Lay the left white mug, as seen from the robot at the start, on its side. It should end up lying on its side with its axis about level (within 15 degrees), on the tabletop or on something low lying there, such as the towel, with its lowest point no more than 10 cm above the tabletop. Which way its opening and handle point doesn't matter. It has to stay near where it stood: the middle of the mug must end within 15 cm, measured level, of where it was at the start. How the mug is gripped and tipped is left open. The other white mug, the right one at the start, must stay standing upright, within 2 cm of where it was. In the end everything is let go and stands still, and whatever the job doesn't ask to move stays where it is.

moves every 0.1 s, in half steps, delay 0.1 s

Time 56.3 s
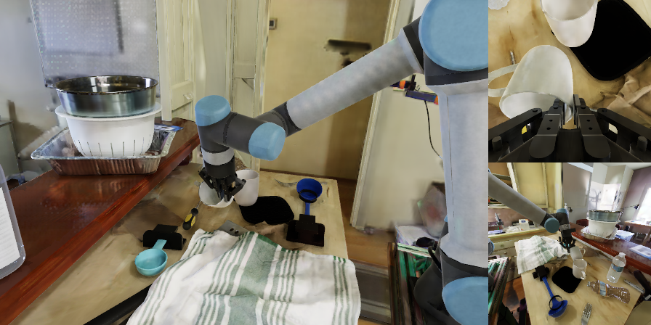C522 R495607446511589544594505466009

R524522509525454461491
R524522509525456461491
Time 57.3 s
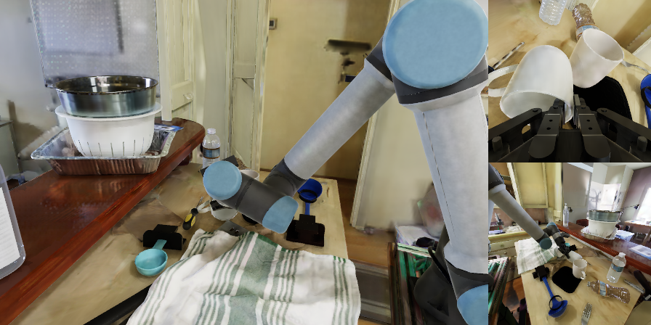C522 R503613452509557582587456521009

R506516500505492491491
R506518500501496493491
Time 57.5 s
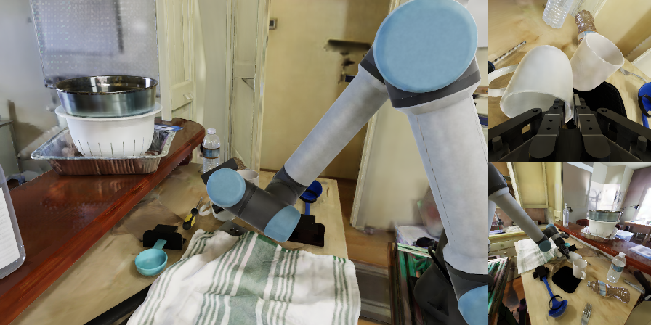C522 R503613452508555583585453523009

R504516498
R503512500
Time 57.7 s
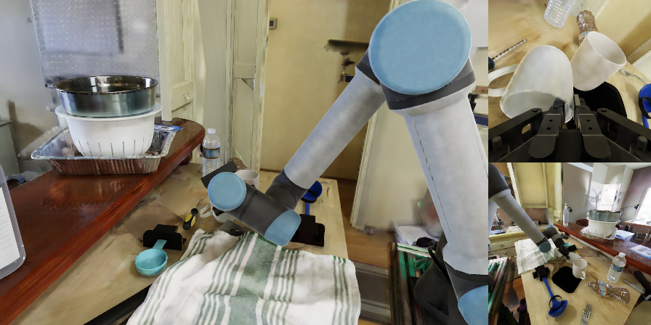C522 R503614452508555583585452523009

R503512500500500500535
R503510500500500500535
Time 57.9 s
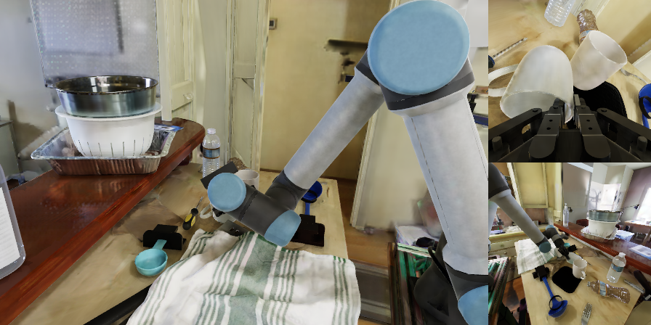C522 R503615452508555583585452523009

R503508500500500500535
R503508500500500497525
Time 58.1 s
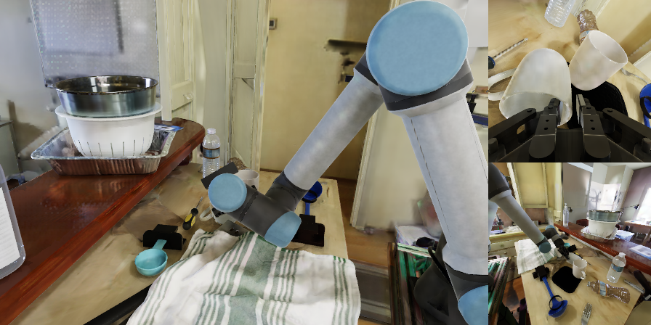C522 R503615452508555583585453523031

R503508500500500497514
R504510498
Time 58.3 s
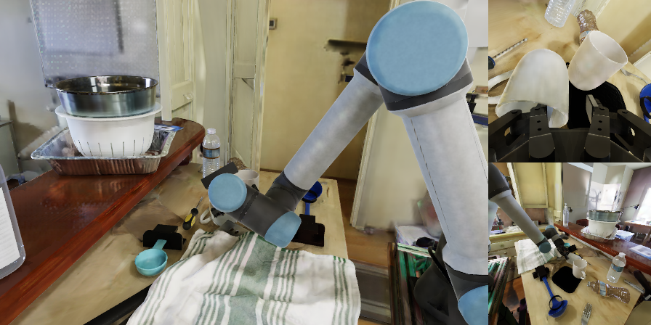C522 R503615452508555583585452523044

R503506500
R503504500
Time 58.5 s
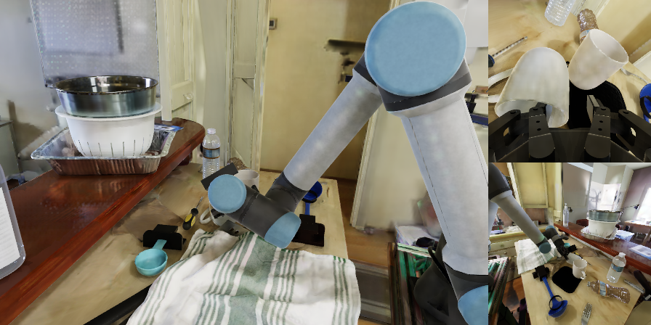C522 R503615452508555583584452523044

hold
R501500493
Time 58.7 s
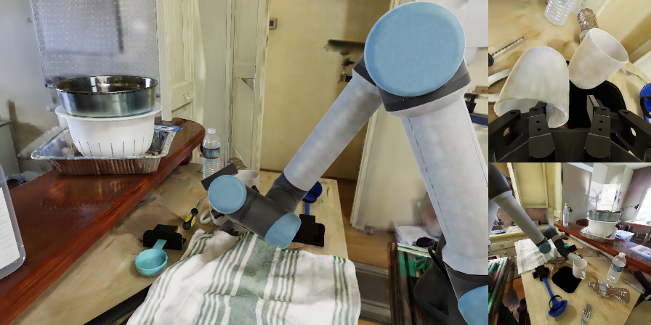C522 R503616452508555583584452523044

R502496486
R503486467
R502474456
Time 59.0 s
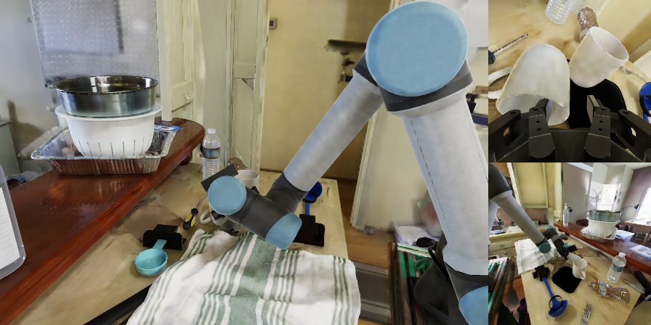C522 R504615450509555583584451523044

R500452441
R499438436
